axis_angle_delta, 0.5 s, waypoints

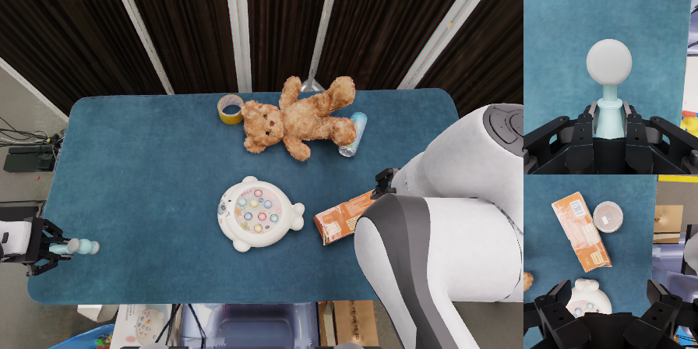R 326 -257 316, -2 0 -100, -100 0 2, 85. L 297 484 102, 3 -25 -97, -99 -10 -1, 26. Camera 207 -33 854, 37 1 -93, 0 -100 -1

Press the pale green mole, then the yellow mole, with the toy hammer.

left position: 0.8 -2.2 1.5; rotation: 0.92 0.39 0.01 1.2; gripper: 0.0
